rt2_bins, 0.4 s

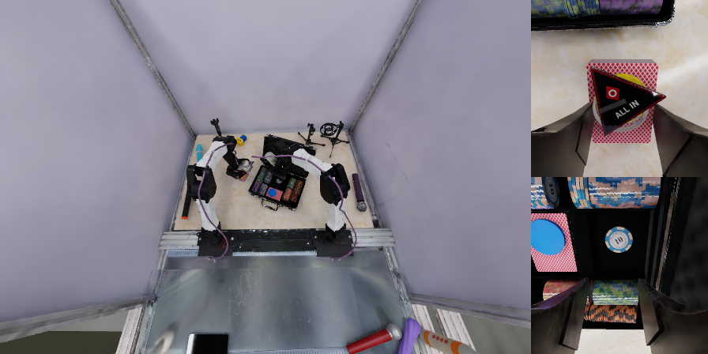R 336 -58 92, 11 31 -95, 91 -41 -3, 53. L 351 192 105, -20 -39 -90, -90 43 2, 62. Camera -167 5 978, 49 3 -87, -1 -100 -4

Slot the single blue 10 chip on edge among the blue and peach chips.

0 132 134 118 128 128 129 106 128 128 129 128 128 128 110
